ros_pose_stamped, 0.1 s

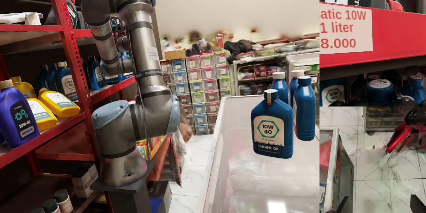R 376 -456 408, 46 -2 -89, -1 -100 2, 87. L 578 725 404, 43 91 0, 91 -43 -1, 37. Camera -551 8 391, 89 36 -28, 32 -93 -16
right_pose: {position: {x: 0.3760, y: -0.4564, z: 0.4075}, orientation: {x: 0.971, y: -0.002, z: 0.238, w: 0.012}}
right_gripper: {position: 0.0874}
left_pose: {position: {x: 0.5783, y: 0.7252, z: 0.4043}, orientation: {x: -0.600, y: -0.377, z: -0.594, w: 0.381}}
left_gripper: {position: 0.0371}

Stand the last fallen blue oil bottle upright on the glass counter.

left_pose: {position: {x: 0.5799, y: 0.7004, z: 0.4081}, orientation: {x: -0.610, y: -0.356, z: -0.610, w: 0.359}}
left_gripper: {position: 0.0004}
